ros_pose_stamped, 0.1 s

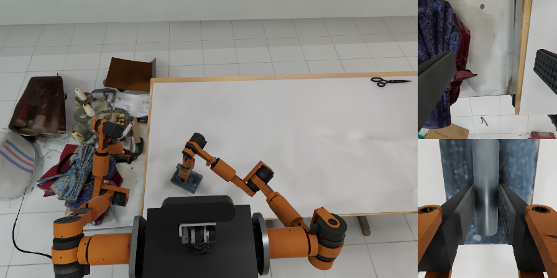R 372 73 122, 6 10 -99, 88 -48 1, 23. L 450 396 184, -3 1 -100, -2 -100 -1, 72. Camera -82 -19 1359, 48 -2 -88, -4 -100 1
right_pose: {position: {x: 0.3717, y: 0.0727, z: 0.1224}, orientation: {x: -0.859, y: -0.508, z: -0.051, w: 0.026}}
right_gripper: {position: 0.0228}
left_pose: {position: {x: 0.4504, y: 0.3961, z: 0.1840}, orientation: {x: -1.000, y: 0.012, z: 0.013, w: 0.005}}
left_gripper: {position: 0.0721}

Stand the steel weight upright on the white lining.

right_pose: {position: {x: 0.3754, y: 0.0710, z: 0.1237}, orientation: {x: -0.857, y: -0.511, z: -0.056, w: 0.028}}
right_gripper: {position: 0.0000}
left_pose: {position: {x: 0.4506, y: 0.3960, z: 0.1842}, orientation: {x: -1.000, y: 0.012, z: 0.013, w: 0.005}}
